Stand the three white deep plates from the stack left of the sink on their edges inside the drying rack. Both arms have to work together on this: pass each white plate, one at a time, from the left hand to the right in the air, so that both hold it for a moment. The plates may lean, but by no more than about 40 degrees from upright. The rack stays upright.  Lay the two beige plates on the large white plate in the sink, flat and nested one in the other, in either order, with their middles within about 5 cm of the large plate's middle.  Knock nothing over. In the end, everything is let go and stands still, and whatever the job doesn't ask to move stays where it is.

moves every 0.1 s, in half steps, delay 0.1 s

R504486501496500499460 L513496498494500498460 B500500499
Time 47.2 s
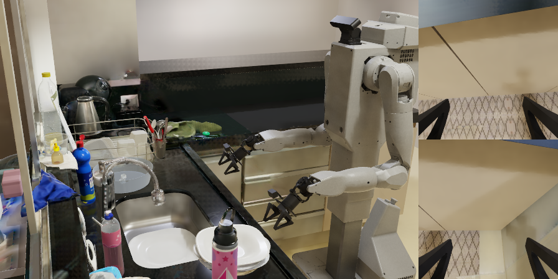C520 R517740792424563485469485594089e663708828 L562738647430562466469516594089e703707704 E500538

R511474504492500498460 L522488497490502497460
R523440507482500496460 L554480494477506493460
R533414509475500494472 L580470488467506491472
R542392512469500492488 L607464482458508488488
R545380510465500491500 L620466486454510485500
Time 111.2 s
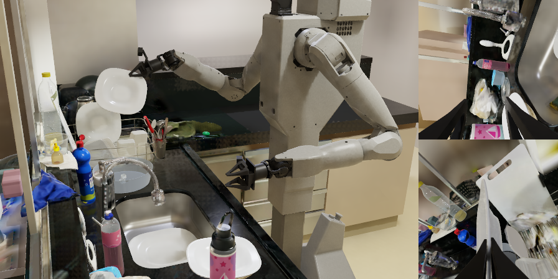C520 R406607760413528459478553582005e533645833 L517673610410508457501599517046e670656661 E500538

R399504610537502502495 L572586433498454480500e497504547
R401504611539500502495 L572584433498454480500e489508541
R399504617539504502495 L561576436497460484500
R401506617539506502495 L553568435496462486500
R410524601537504502495 L518544439499474491500
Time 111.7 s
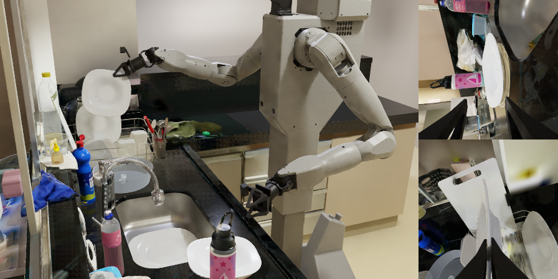C520 R380614784414540467474522594005e521628843 L537697591439522423512598518046e667659671 E500538

R419538589536502499495e462436515 L490524440499486496500
R438558562530504497495e472460503 L475506448
R455564542525506500495 L473494453
R467554525518504502495 L480496472
R475550517515504501495 L488498484
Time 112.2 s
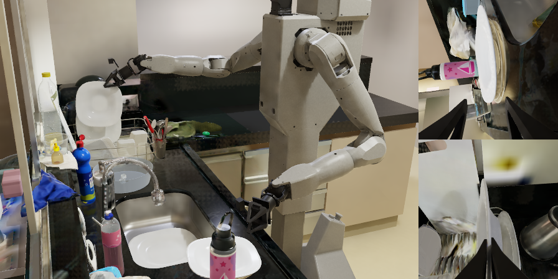C520 R368632794417550476472500596005e515620844 L533701580445522419513598518046e659663670 E500538

R481528515510504501495 L494496492
R483508513508504502495 L497496495
R486492517505506504495 L501496496
R487482521504508506495 L501496498
R489482522503506505495 L499496497
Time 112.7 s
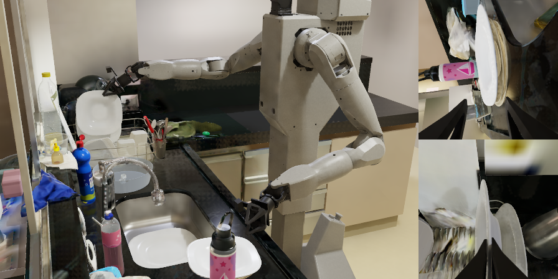C520 R367639793418552476471497596005e514621842 L532701579445522419513598518046e658663668 E500538

R489484520503506503495 L498496499
R491484520503506503495 L500496500
R491486520503506503495 L500496500
R493488515
R494492511
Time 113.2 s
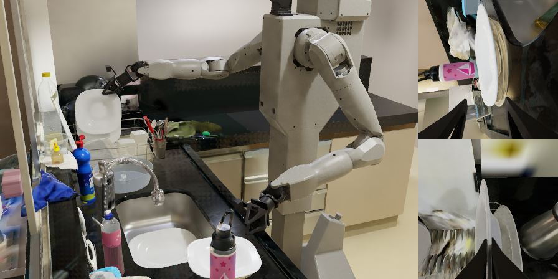C520 R366638794417551478472497596005e513621842 L532701579445522420513598518046e658663668 E500538

R498494506
R499494504
R499494502
R499496502
R499496502
R500496500
R500496500
R500496500
R500496500
R500496500
R500496500
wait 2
R496510501503500499495 L495500488
R491526503506500496495 L491504476
R487546502504498493495 L486502472
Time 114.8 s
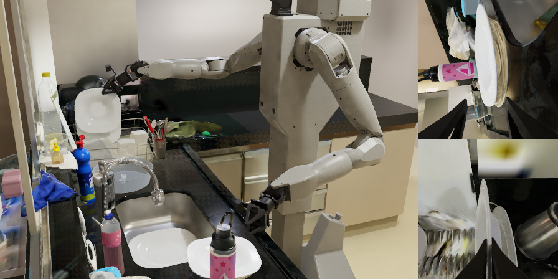C520 R365638796416551480474494596005e513621841 L532702578445522420513597518046e657664668 E500538

R485560501505498491495 L483496475
R490562499499500491495 L485496482
R494556498494500494495 L487498483
R495546503491498495495 L487494483
R498546508491498495495 L485490481
